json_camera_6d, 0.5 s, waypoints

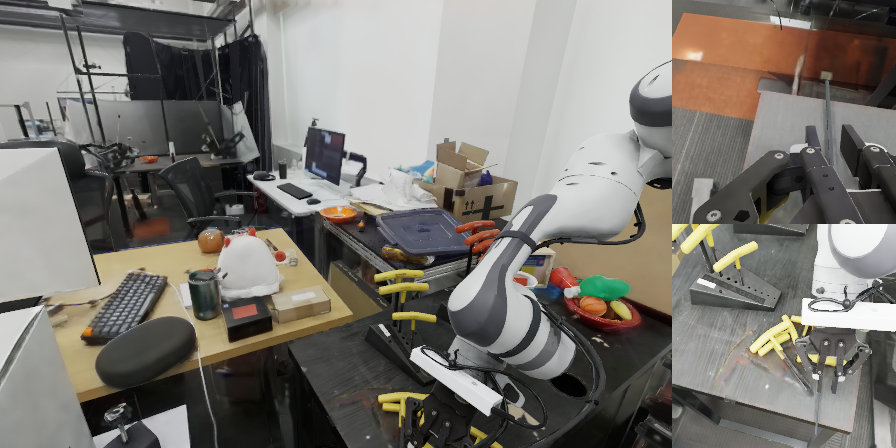R 134 402 533, -52 84 -14, -63 -27 73, 23. Camera 618, 1 -93 -36
{"arm": {"position": [0.134, 0.402, 0.533], "rotation": [-0.576, -0.469, -0.670, -0.627, -0.273, 0.730], "gripper": 0.023}}

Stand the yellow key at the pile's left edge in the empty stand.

{"arm": {"position": [0.116, 0.430, 0.542], "rotation": [-0.584, -0.479, -0.656, -0.598, -0.292, 0.746], "gripper": 0.022}}
